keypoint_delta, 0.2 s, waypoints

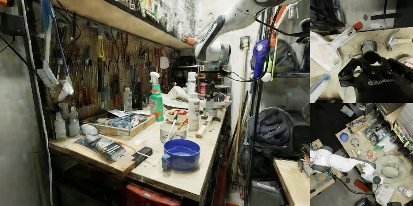R 339 161 942, 0 100 0, -55 0 -83, 50. Camera 260, 0 19 98, 100 2 0

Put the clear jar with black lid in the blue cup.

R499439495479500464524499531
